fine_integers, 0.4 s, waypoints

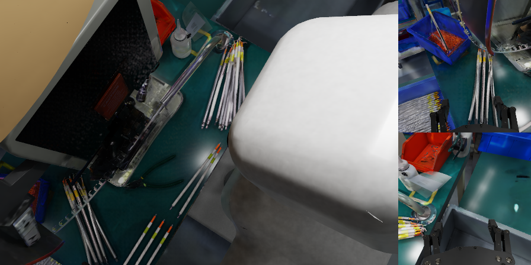R 267 -433 159, 77 31 -56, 39 -92 3, 72. L 261 430 136, 76 -33 -56, -39 -92 1, 72. Camera 126 115 871, 10 -15 -98, -84 -54 0
26673,-43304,15902,-25789,-5436,-13812,7240,26084,43015,13595,25631,-5072,13585,7240

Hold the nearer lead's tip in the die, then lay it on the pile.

26673,-43304,15902,-25789,-5436,-13812,7240,26271,38077,11582,24662,-7293,12887,7240
